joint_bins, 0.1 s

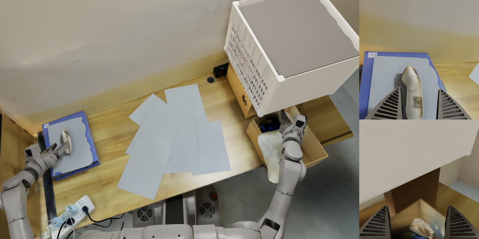R joints -76 -21 34 -118 30 -60 -8, 577 -597 229, 81 -36 -46, -41 -91 0, 104. L joints 98 47 -42 -97 -49 51 -29, 482 560 154, 77 -16 -62, 2 -96 27, 64. Camera -8 -46 1428, 43 0 -90, -3 -100 -2

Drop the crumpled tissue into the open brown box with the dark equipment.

126 129 130 124 129 126 128 224 129 128 125 126 127 131 128 139
